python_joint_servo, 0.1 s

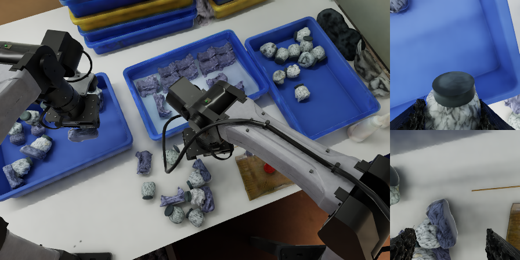R joints 45 116 98 -71 -2 35, 272 -29 93, -2 3 -100, 17 -98 -3, 62. L joints -9 106 92 -77 0 -7, 336 262 130, -1 1 -100, -3 -100 -1, 44. Camera 103 2 702, 35 -1 -94, -2 -100 0
right.servo_j([0.786, 2.031, 1.717, -1.240, -0.031, 0.604])
right.gripper.move(0.062)
left.servo_j([-0.150, 1.847, 1.600, -1.335, -0.003, -0.128])
left.gripper.move(0.044)

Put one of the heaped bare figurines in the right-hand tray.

right.servo_j([0.864, 2.022, 1.785, -1.252, -0.028, 0.757])
left.servo_j([-0.150, 1.847, 1.600, -1.335, -0.002, -0.128])
left.gripper.move(0.038)
